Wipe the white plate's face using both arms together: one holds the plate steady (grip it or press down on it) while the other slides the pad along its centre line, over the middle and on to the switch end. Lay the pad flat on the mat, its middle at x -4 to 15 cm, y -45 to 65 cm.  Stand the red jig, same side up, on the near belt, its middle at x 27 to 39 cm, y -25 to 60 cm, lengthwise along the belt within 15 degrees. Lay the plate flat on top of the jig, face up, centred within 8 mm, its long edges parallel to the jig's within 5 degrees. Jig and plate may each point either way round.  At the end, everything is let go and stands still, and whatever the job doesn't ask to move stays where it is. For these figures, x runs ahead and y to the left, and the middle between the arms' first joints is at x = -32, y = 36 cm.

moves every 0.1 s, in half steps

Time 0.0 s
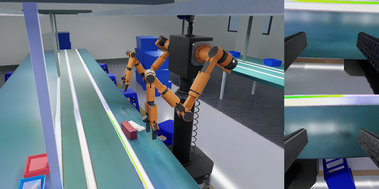C520 R462655706475596491468501595072e513637746 L516653511503600501463500593072e565625524

L494504506500504500500e499500502
R500500506 L476516525503516503500e498504510
R500500506 L450528550505534508500e498508518
L431542577507548511500e497510525
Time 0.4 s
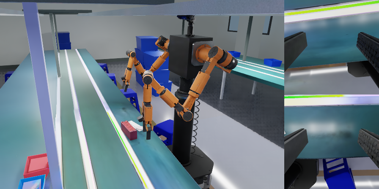C520 R462655706475596491468501595072e513637746 L507657518498600503482497598072e564626527

L420550603509560516500e499512532
L415556629510568519500e499514538
L417558653512572519500e498514542
L425556671513572522500e498514542
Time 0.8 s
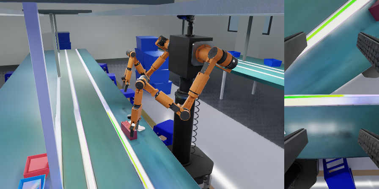C520 R462655706475596491468501595072e513637746 L488669548487598514537491592072e564629534

L436550681515570524500e501514543
L453544683516568525500e501514543
L466534675515560524500e502512541
L479526658513552524500e502510537
